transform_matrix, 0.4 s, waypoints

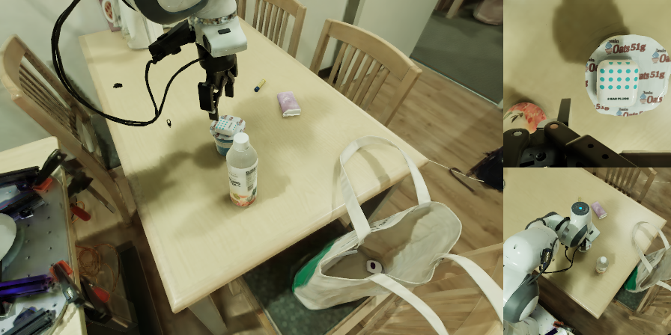R 548 50 159, 0 0 -100, 76 65 0, 88. Camera 358 -423 556, 31 54 -78, 87 -50 0
matrix: -0.654 0.757 -0.002 0.548 0.757 0.654 0.002 0.050 0.003 0.000 -1.000 0.159; gripper: 0.088

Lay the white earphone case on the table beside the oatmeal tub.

matrix: -0.653 0.757 -0.002 0.551 0.757 0.653 0.003 0.051 0.004 0.000 -1.000 0.100
